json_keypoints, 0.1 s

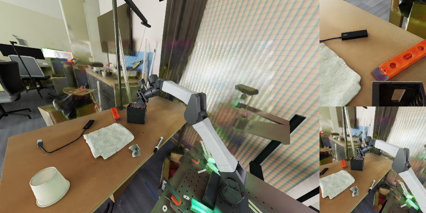R 607 7 155, 63 57 -54, 67 -74 -1, 34. Camera 139 353 438, 56 -71 -43, -75 -65 12
{"arm": {"points": [531.9, -61.2, 219.2, 589.0, 26.8, 155.1, 624.9, -13.1, 154.7]}}

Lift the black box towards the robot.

{"arm": {"points": [540.4, -56.2, 208.0, 600.0, 30.4, 144.1, 635.7, -10.6, 144.9]}}
